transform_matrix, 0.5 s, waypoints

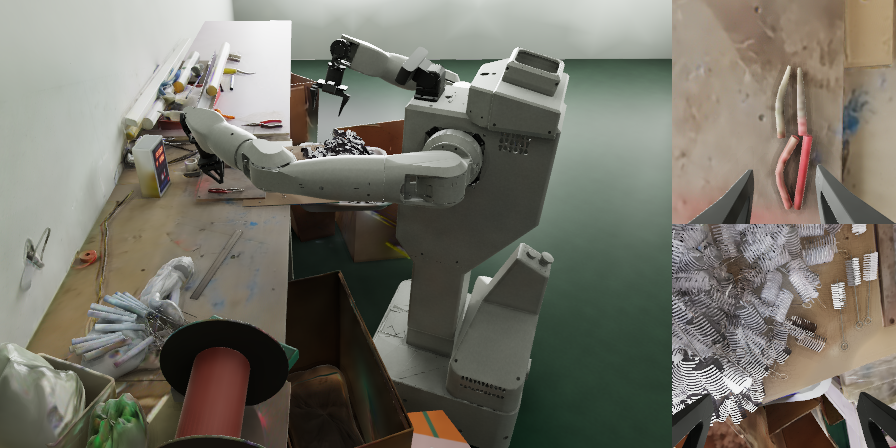R 515 -298 188, 14 26 -95, 96 19 20, 90. L 742 62 62, -25 -13 -96, -39 92 -2, 39. Camera -223 1478 1021, 30 -77 -56, -93 -37 0
right matrix: -0.234 0.962 0.142 0.515 0.945 0.191 0.264 -0.298 0.227 0.196 -0.954 0.188; gripper: 0.090
left matrix: -0.887 -0.387 -0.254 0.742 -0.364 0.922 -0.132 0.062 0.285 -0.025 -0.958 0.062; gripper: 0.039

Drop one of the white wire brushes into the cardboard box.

right matrix: 0.283 0.950 0.131 0.603 0.820 -0.310 0.481 -0.345 0.498 -0.029 -0.867 0.174; gripper: 0.089
left matrix: -0.521 -0.725 -0.451 0.705 -0.534 0.689 -0.491 0.023 0.666 -0.015 -0.746 0.100; gripper: 0.040
